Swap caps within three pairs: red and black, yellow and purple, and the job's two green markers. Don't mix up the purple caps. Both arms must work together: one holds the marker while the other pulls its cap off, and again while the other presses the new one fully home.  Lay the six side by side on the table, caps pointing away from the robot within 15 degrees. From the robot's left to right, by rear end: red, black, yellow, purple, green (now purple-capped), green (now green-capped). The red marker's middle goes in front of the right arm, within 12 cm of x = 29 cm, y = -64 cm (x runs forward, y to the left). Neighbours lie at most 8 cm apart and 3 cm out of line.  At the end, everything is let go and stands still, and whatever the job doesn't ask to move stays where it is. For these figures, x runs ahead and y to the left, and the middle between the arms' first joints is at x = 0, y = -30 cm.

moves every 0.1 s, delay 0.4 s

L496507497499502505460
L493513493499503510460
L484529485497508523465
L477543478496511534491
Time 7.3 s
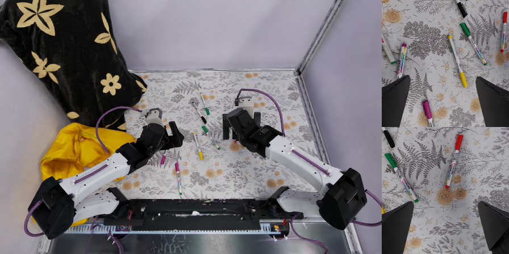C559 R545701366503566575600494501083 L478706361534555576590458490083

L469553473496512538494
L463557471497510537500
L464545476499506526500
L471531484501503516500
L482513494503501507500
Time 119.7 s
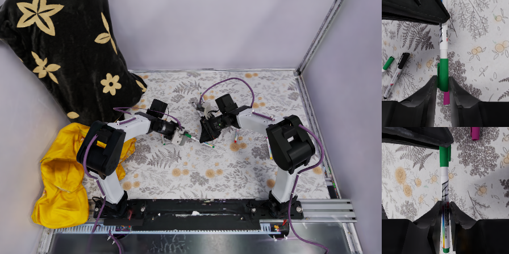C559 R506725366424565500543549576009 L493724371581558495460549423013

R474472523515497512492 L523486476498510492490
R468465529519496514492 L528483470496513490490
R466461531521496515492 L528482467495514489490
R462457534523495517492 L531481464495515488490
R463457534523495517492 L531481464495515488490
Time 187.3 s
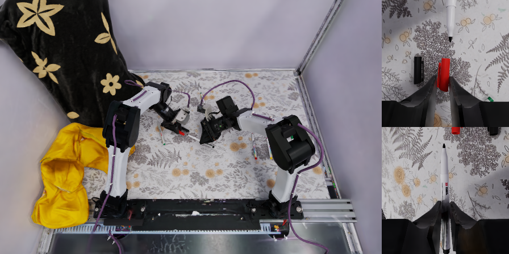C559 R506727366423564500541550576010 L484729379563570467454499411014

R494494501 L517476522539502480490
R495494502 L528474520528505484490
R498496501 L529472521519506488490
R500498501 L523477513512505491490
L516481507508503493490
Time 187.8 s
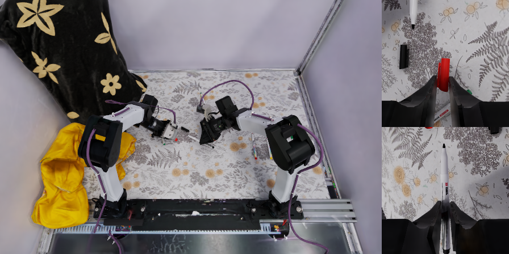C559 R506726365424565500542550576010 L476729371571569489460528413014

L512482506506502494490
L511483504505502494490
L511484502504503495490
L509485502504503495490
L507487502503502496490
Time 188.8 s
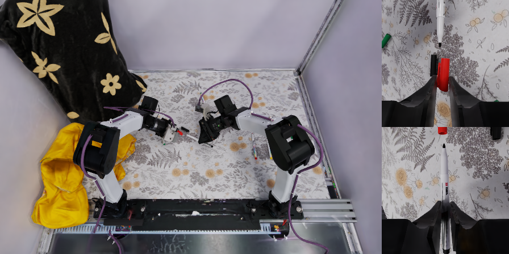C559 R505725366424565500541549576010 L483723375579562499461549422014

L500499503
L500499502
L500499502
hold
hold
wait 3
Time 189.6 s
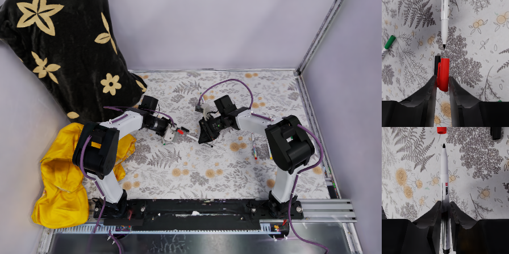C559 R505725366424565500541549576010 L483722376579561500461550423014

L502502500499500498490
L505503500497500495490
L505503500497500495490
L505504499497500496490
L503506497496500497490
L502507497496500498490
L501507496496500498490
L501508496496500498490
L501508496497500499490
L499508496497500500490
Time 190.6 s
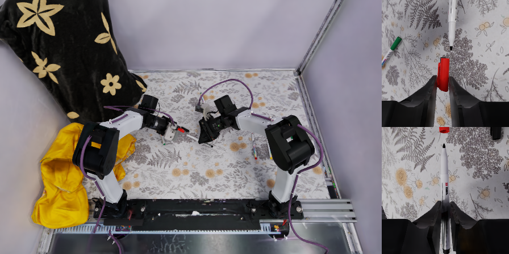C559 R505725366424565500541549576010 L484721377581559501463552423014

L499507496
L498505496
L498504496
L498504497
L499503498
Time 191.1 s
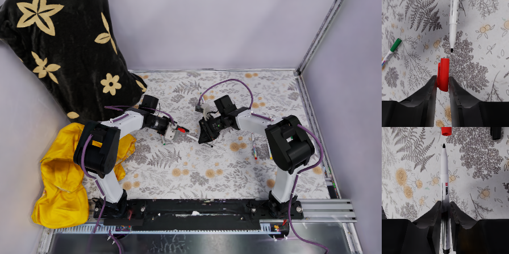C559 R505725366424565500541549576010 L485722377582558500464551422014

L499501499
hold
hold
L507501493500503500490
L515501488500505500490
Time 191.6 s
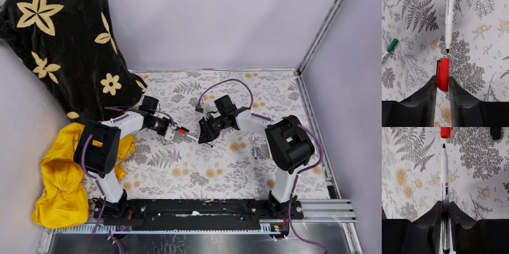C559 R505725366424565500541549576010 L485723376582558499463550422014

L514501488500505500490
L511499493500504500490
L503499498
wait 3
L504499498499498499490
L508499497498495498490
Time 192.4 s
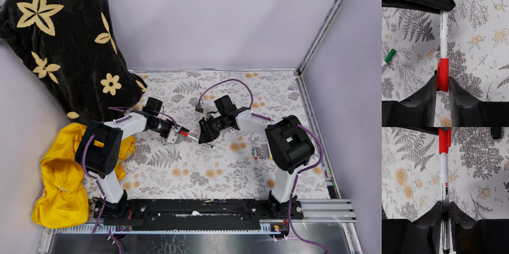C559 R505725366424565499541550576010 L488723373581558495460550423013

L511499495499495498490
L512498494500496499490
R498497503 L512495496
R497496503 L510493497502498500490
R493492507504499503492 L509492496501499499490
R489489511506498505492 L510491494501500498490
R485484515509498507492 L513489489501503497490
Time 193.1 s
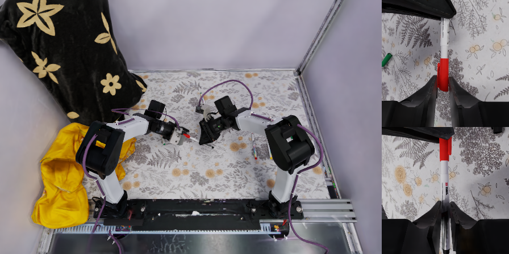C559 R506726365425566499542550576010 L492725371583556495462549421013

R480479519511497509492 L517488485501505495490
R474472525515496512492 L523485478499509493490
R467465531519496514492 L527483472498511491490
R464461533521495516492 L527481470497512490490
R461456536523495517492 L530480466496513489490
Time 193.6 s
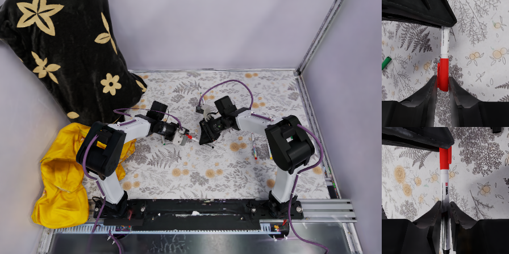C559 R506726365425566499543550575010 L494725370583556495464548420013

R461456536523495517492 L529480466496513489490
R461456536523495517492 L529480467496513490490
R473470526516496512492 L519485479498509493490
R484483516509497507492 L508489491501504497490
R491490509505498505492 L501492498502501499490
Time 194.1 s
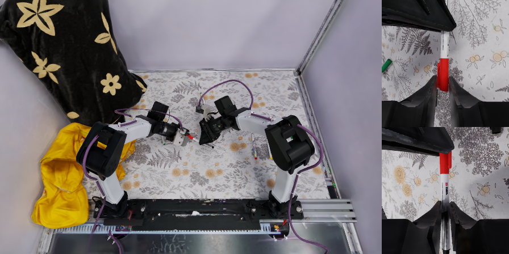C559 R506726365425566499543550576010 L495724370583556495463548420013

R498497502501499502492 L495494504503498501490
R497496502 L496494504503498501490
R497496502 L496494503503499501490
R496496502 L497494503503499501490
R497496502 L497494503503499501490
R497496502 L497494503503499501490
R497496502 L497494503503499501490
R496496502 L497494503503499501490
R497496502 L498494502
R498497502 L499496502
R499498502 L500497502
L501498501
L501498501
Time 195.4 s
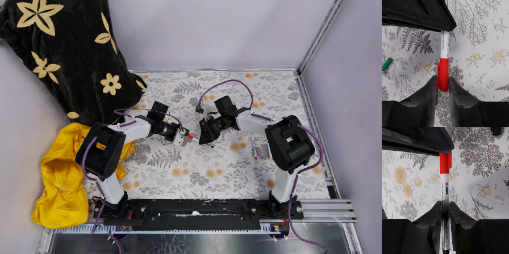C559 R506726365424565499542550576010 L494724370582556496463548421013

L501499501
hold
hold
hold
L501500500500500499522
L501500500500500499521
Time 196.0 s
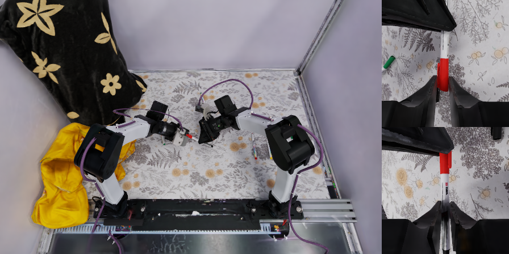C559 R505725366423564499541550577010 L493723370582557498464550421013

L501500500499500500520
R502504497
R503505496
R503505496
R503505496
R508505493 L496498500
R513505491 L492495501
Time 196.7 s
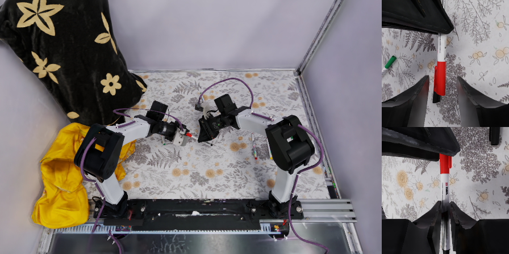C559 R504724367423563500540549577010 L494723371582557498464550421034

R522505486 L488493501
R529502483499501499492 L485490502
R550502487502513494492 L488491510496501503500
R568504492504523489492 L492492517492502506500
R583506499507535484492 L498503535480504514500
R589507510510543480492 L499524543465505523500
R592511513511548478492 L495535534461504526500
R595514514510550477492 L487538514461503526500
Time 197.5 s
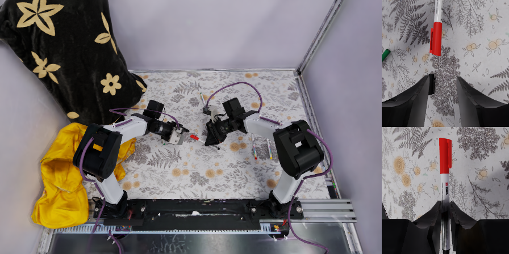C559 R515725362424565504545548575010 L490722372581558497464547419034

R598515514510552477492 L479524485470502521500
R601513514510553477492 L480508478480502515500
R590516512509547479492 L481502476487502510500
R579518511508541482492 L486500485493501507500
R552525509505528488492 L490501493496501505500
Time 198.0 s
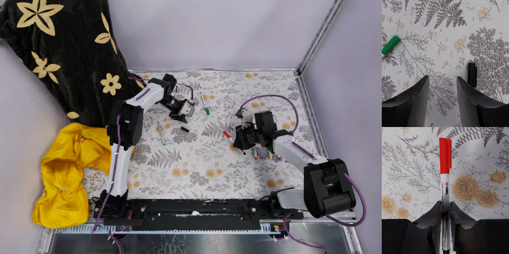C559 R548725362452575546584525549010 L495728395570567477455517413034

R532529507503518492492 L491502496498501505500
R516527507502511496492 L492501498499501504500
R510522506502508497492 L495502499
R508512507503507498492 L497503499
R507505506504506498492 L499503500
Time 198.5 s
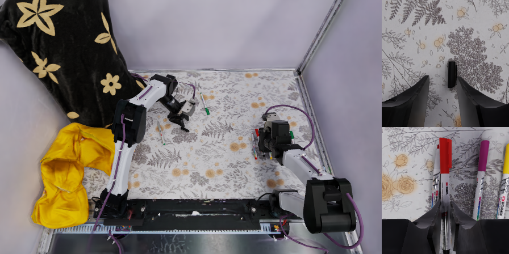C559 R575731364493575565600503508010 L492728389564569467453502412034

R507504504502506499492 L500503500
R507505501501506499492 L501502501
R506506500500506499492 L501502501
R506506499499506499492 L501502501
R506506498499505499492
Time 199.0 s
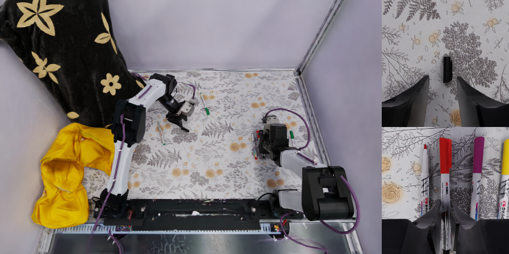C559 R577736366496574567600501504010 L490728389562571466452500412034

R504504499499503499492
R502502499
hold
hold
hold
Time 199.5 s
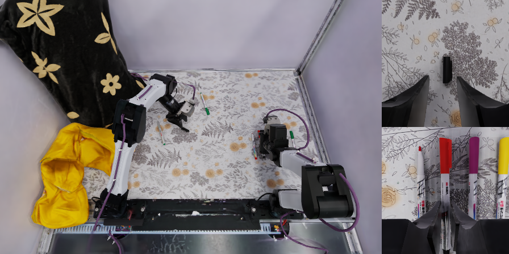C559 R578737366499574567600500501010 L490729389562571466452499412034

hold
hold
R499500500500500500520
R499500500500500500520
R499500500500500500518
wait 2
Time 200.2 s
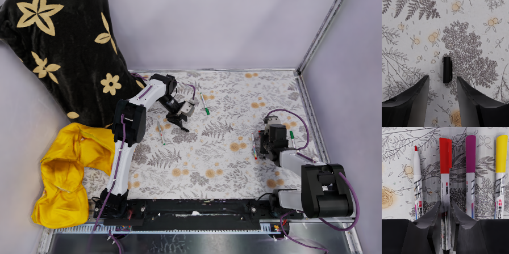C559 R579738366501574567600500499010 L490729389562571466452500412034

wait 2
R500485500 L500508497
R500470500 L499517496499501499500
R500455500 L498522494
R500445503 L498524493
R491467499500499500500 L498522494
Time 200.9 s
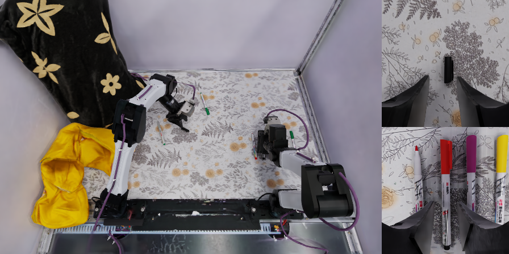C559 R578738366501574567600500499029 L490729389562571466452500412034

R483495492498499500500 L499519496
R476528489497499500500 L499514496
R477544491498500500500 L499510496
R488542496 L499507495
R496527505503503500500 L499506494
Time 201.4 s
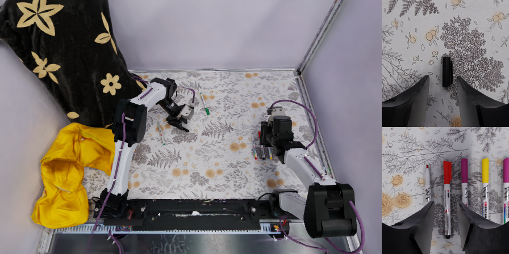C559 R577722369500570572600500500029 L490734389562571466452501413034

R500506514508503501500 L499506494
R500499516509502501500 L498507494
R500498511506501501500 L499506494
R500498507504501500500 L499504495
R500498504 L500501498
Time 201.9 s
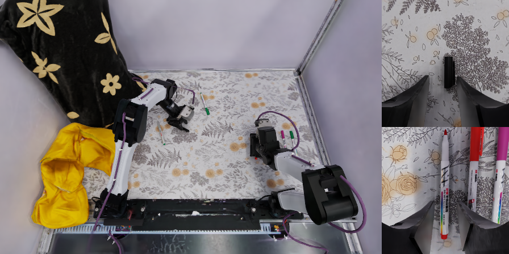C559 R570738362499576565600499502029 L490736389562571467451502413034

R501499502
hold
hold
hold
R501500500500500500472 L500499500500500500466
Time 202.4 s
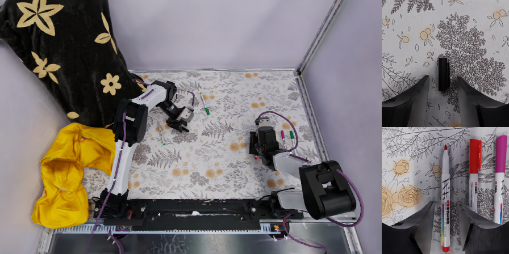C559 R570738366499571570600499501029 L489738387562570465451500413034

R500500500500500500472 L500500500500500500466
R500500500500500500483 L500500500500500500479
R500500500500500500492 L500500500500500500487
R500500500500500500492 L500499500500500500487
R500500500500500500492 L500500500500500501487
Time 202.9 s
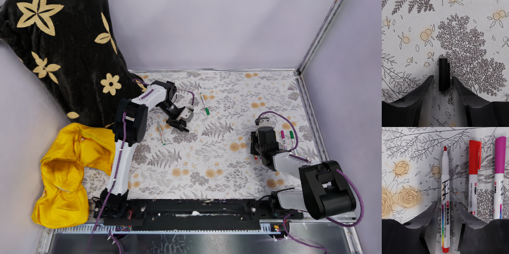C559 R570738366500571571600499501014 L490737387562570465451500413018

R500485500
R500469500
R500454500
R500443503
R489461500497495502492
R480484493492490503492
R456502489487478508492 L500484500
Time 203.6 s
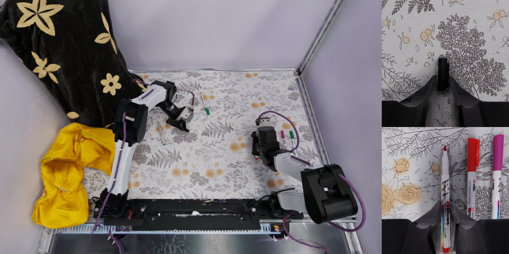C559 R570735365500571571600499501009 L490737387562570465451500413014

R434506490486468512492 L500468500
R415500495487459517492 L500453500
R406494498488454520492 L500444500
R403491498489451522492 L495455494505500498490
R402489497490449523492 L490468489509499496490
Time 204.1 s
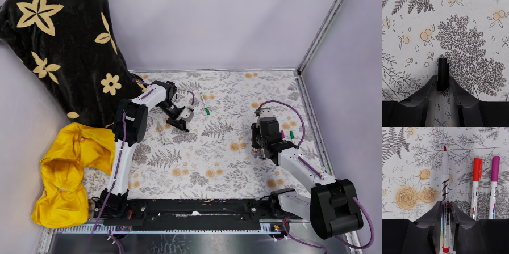C559 R564724367491572569599504509009 L490737387562570465451499413014

R404488494490450524492 L481480482520496490490
R405486492491451524492 L478483487533494484490
R423485491493459521492 L481482493543494479490
R440485488494466517492 L489478505551495476490
R466486486496478512492 L508478514541499479490
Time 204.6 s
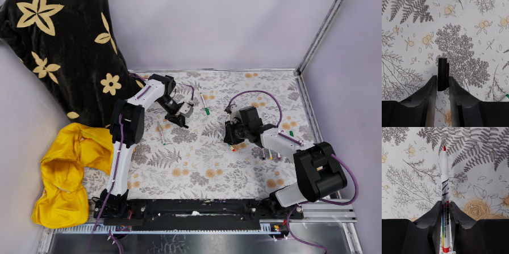C559 R531727368447575539580530552010 L488727384562570465452499412014

R482487488497485508492 L521480515530503485490
R492489489498491506492 L524480521519504490490
R494490491499493505492 L518485513512503493490
R495490493499494504492 L511489505507502495490
R495490494499494504492 L507491504505501496490
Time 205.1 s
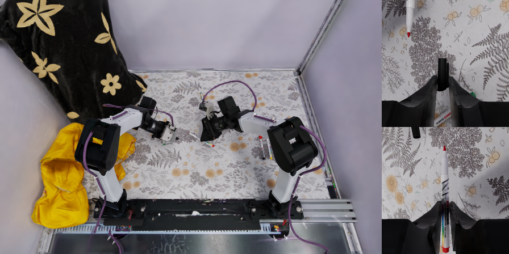C559 R507726369424565509548546574010 L478727372575566493460536416014

R496491495499495503492 L506492501503501497490
R496493497500496502492 L505492500503500497490
R498496498 L504493500502500497490
L503494500502500498490
L502493501
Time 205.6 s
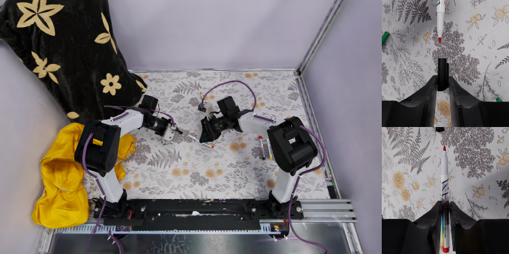C559 R506725367422563504543549576010 L482724377578563498460547422013

L501494501
L500497500
hold
L499502499
L499502499
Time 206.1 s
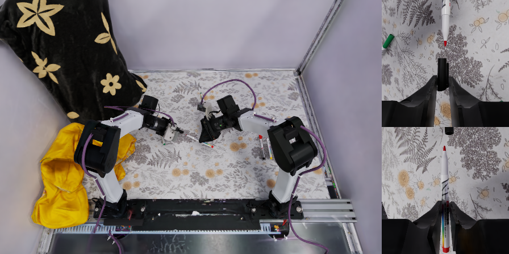C559 R506724366421561502540550577010 L483723377579561499461550422013

L499502499
L499502499
L499502499
L499502499
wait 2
L502502496499501498490
L505502493498501496490
L505501493498501496490
L505498497499501497490
L505495502
L504495503
L504495503
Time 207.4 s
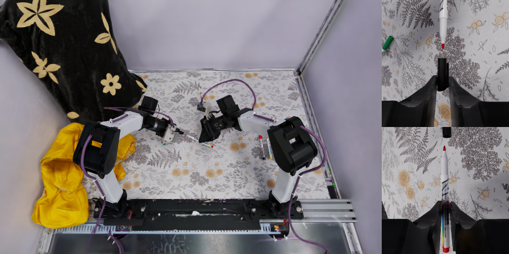C559 R505724366421561501540550577010 L483724375580560498461549422013

L503496503
L503496503
L502496503
L502497504
L502497503
L501497503
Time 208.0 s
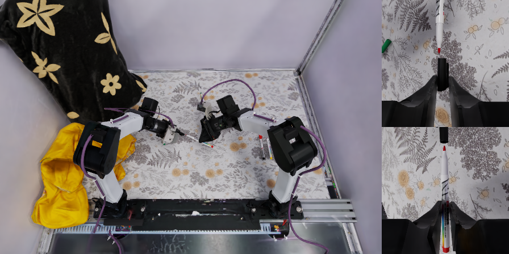C559 R505724366421562502541550577010 L484724374581559497462548421013

L501498503
L501498503
L500498502
hold
hold
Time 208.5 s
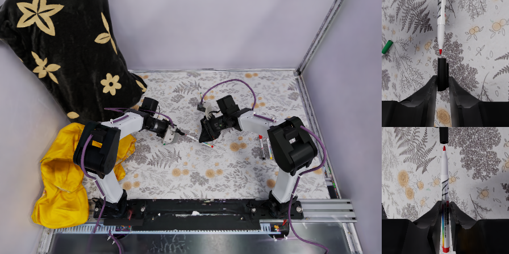C559 R506724366421562502541549577010 L484723374581558497462549422013

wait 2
L507501494500503500490
L515501488500505500490
L514501489500505500490
L509501492500503500490
L501501498
hold
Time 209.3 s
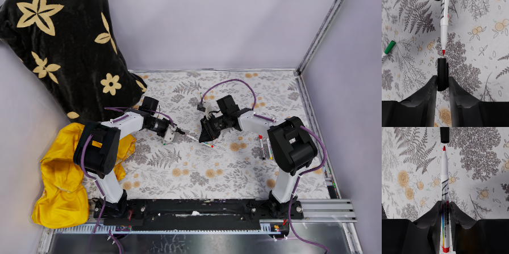C559 R505724366421562502541549577009 L485723374581558497461550422013

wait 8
L499501499
L503501498499499498490
L507501497498497496490
L510501496498498497490
L512499494498499497490
L513499493
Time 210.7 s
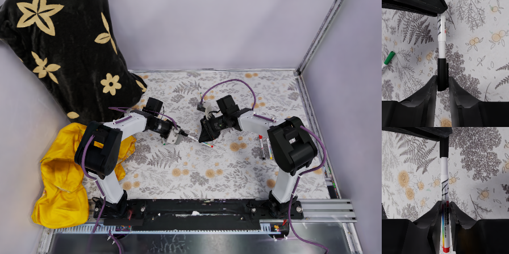C559 R505724366421562502540549577009 L489723372581558494459550424013

L512499493
R496495503502499503492 L513497491499501498490
R491491507505499505492 L515495488499504497490
R486485512508498507492 L518492484499506496490
R481480517511497509492 L521491480498508494490
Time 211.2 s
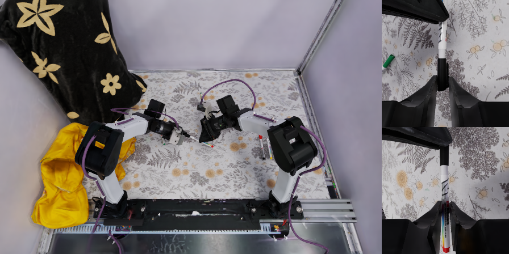C559 R506724366422562502541549577009 L491723371583556495462549422013

R475472522515496511492 L526488474497511492490
R469464528520496514492 L530486468496513490490
R466460531522495516492 L532484464495515489490
R463456533524495517492 L534483461494516488490
R464457532523495517492 L531484462493515488490
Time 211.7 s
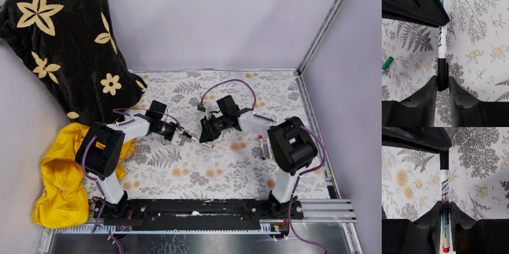C559 R506724366422563502542549576009 L493724370583556495462549421013

R464457532523495517492 L531484462493515488490
R475471522516496512492 L520489474496510492490
R487486512508498507492 L510494487498506496490
R493493505504498504492 L504497494499503498490
R500500498500499501492 L498499500501500500490
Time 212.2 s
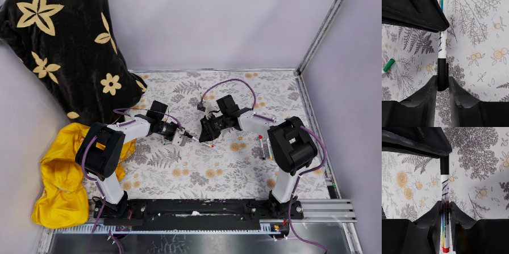C559 R506724367422563503542549576010 L494723370583555495462550422013

L498499499
hold
R499499498 L499499499
L499499498
L500499498
L500499498
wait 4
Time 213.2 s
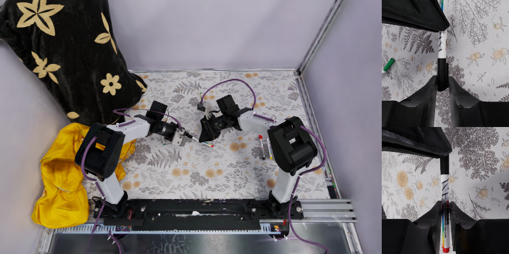C559 R506724367422562502542549576009 L494723370583555496463550422013

hold
hold
hold
L500499500500501500521
L500499500500501500521
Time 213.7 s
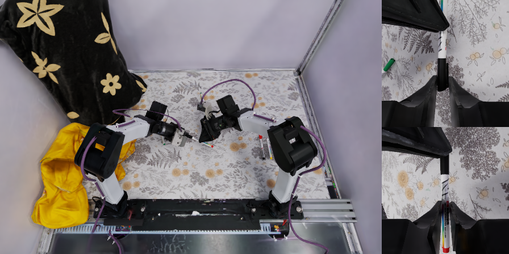C559 R506724366422562502541549576009 L493723370583555496463550422013

L500499500499500500520
hold
R502502498
R502502498
R502502498
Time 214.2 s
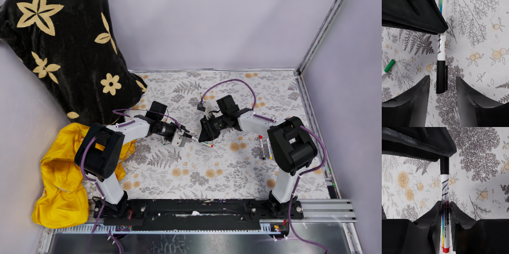C559 R505723367421561503541549577009 L494723370584555495462551423032

R507502496 L496498502
R512502493 L493495503
R520502489 L490493504
R525501487 L488489506
R544503492502512495492 L488487506
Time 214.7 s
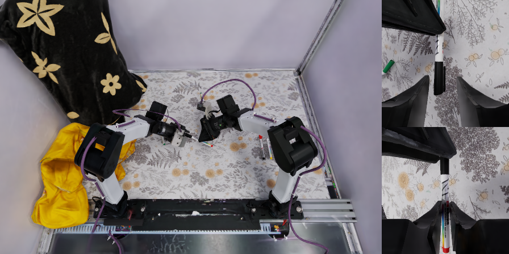C559 R505723367421561503540549577009 L493723369583555494462550422034

R560505496505523490492 L489488505
R575508502508536484492 L493491503
R581507514512545480492 L497494502
R584508522514551478492 L499495501
R589512523513555476492 L500495502
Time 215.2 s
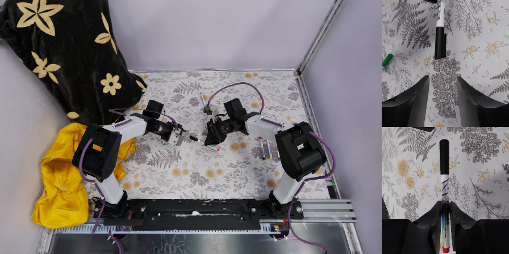C559 R514723361422562506544548576009 L490722370583556495462548421034

R592512523512557476492 L500495503
R594511522512557476492 L501495504
R581516520511549480492 L501495504
R567520517509540484492 L500496503
R544523514507527489492 L500498501
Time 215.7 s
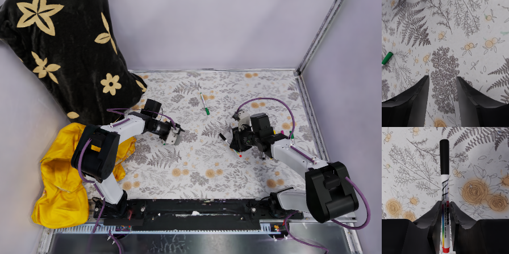C559 R543725361451573548584524549009 L488721369583556494462548421034

R527522513506518493492
R516517514505512496492
R511513513505509498492
R509506513505508499492
R508503511504507499492
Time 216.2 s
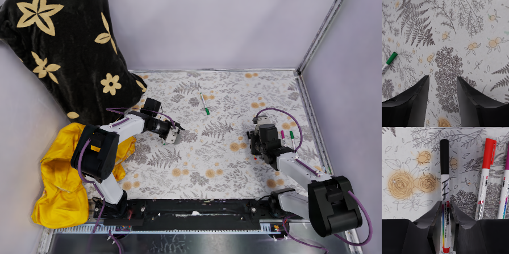C559 R566732363492574567599502510009 L488720370583555495462550422034

R508502508503507499492
R508502507502507498492
R508503505501507498492
R509503504500507498492
R508503504500506498492
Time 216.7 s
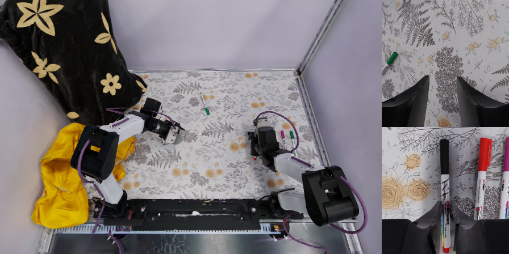C559 R567736364494572570600501507009 L488720370583555495462550422034

R506500503501504499492
R503500502
hold
hold
hold
